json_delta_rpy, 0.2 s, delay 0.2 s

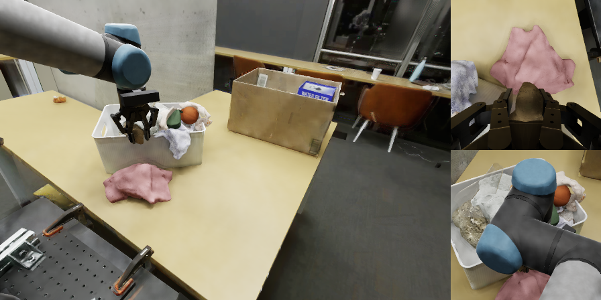R 477 106 195, -1 -1 -100, -94 35 0, 35. Camera 94 -417 549, 73 41 -54, 53 -85 7

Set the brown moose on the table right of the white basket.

{"arm": {"position": {"x": 1.7, "y": 1.2, "z": 11.5}, "rotation": {"roll": -2.1, "pitch": 1.7, "yaw": 0.0}, "grip": 0.00}}
